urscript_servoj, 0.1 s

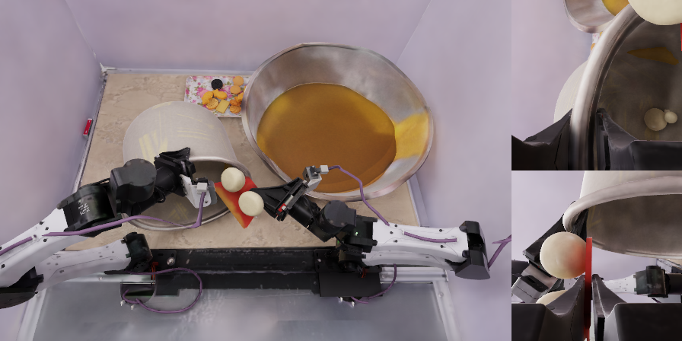R joints 78 36 21 18 28 90, 111 -21 290, 64 77 4, 0 5 -100, 5. L joints -63 39 57 -39 -21 57, 186 136 324, 70 -62 -36, -53 -12 -84, 19. Camera -172 10 965, 45 -4 -89, -1 -100 4
servoj([1.3693, 0.6287, 0.3648, 0.3194, 0.4803, 1.5671]) # right
rq_move(240) # right
servoj([-1.0943, 0.6880, 0.9864, -0.6765, -0.3588, 0.9887]) # left
rq_move(202) # left

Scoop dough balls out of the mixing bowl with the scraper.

servoj([1.1552, 0.5351, 0.4318, 0.1173, 0.2239, 1.6003]) # right
rq_move(255) # right
rq_move(255) # left
